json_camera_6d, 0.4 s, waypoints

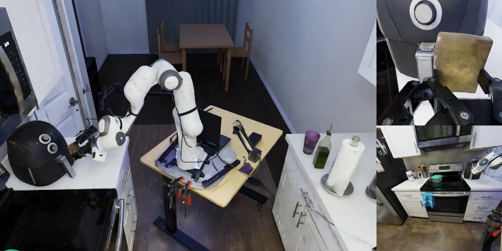R -623 149 1568, -84 24 49, 33 -49 81, 60. Camera 1160, 0 -83 -56
{"arm": {"position": [-0.623, 0.149, 1.568], "rotation": [-0.432, -0.836, -0.338, 0.325, -0.494, 0.806], "gripper": 0.060}}

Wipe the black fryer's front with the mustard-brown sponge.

{"arm": {"position": [-0.611, 0.152, 1.570], "rotation": [-0.460, -0.827, -0.325, 0.335, -0.500, 0.798], "gripper": 0.020}}
